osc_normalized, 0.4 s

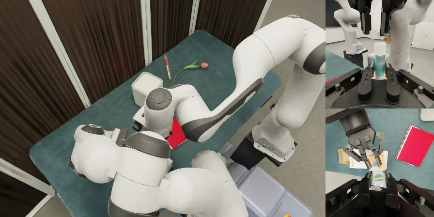R 262 277 288, 2 0 -100, 23 -97 1, 28. L 271 297 201, -81 -56 -17, -57 82 1, 23. Camera 1 499 1107, 39 -36 -85, -68 -74 0

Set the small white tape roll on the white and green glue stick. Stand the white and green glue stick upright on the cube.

[-0.001, -0.004, 0.002, 0.000, 0.005, -0.004, 0.99, 0.001, -0.002, 0.001, 0.000, 0.000, 0.000, 1.00]
